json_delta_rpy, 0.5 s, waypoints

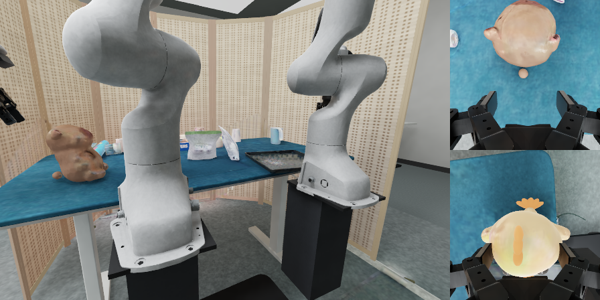R 260 -563 169, 0 0 -100, -100 5 0, 75. L 336 596 203, 6 -42 -90, -99 -14 0, 70. Camera -437 277 251, 89 -39 -22, -40 -92 1

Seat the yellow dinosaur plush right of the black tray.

{"right": {"position": {"x": 0.8, "y": -0.3, "z": 0.6}, "rotation": {"roll": 0.0, "pitch": 0.0, "yaw": -0.2}, "grip": 1.00}, "left": {"position": {"x": -0.2, "y": -0.2, "z": 0.3}}}
